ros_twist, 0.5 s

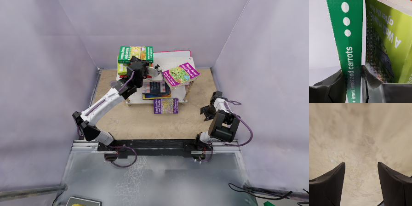R 208 -379 51, 4 -13 -99, -96 -29 0, 53. L 391 110 450, 99 -5 -12, -12 1 -99, 21. Camera -176 -3 952, 49 1 -87, 0 -100 -1

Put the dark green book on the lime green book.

right_twist: {linear: {x: 0.000, y: 0.000, z: 0.000}, angular: {x: 0.00, y: 0.00, z: 0.00}}
right_gripper: {position: 0.053}
left_twist: {linear: {x: 0.008, y: 0.001, z: -0.027}, angular: {x: 0.00, y: 0.00, z: 0.00}}
left_gripper: {position: 0.000}
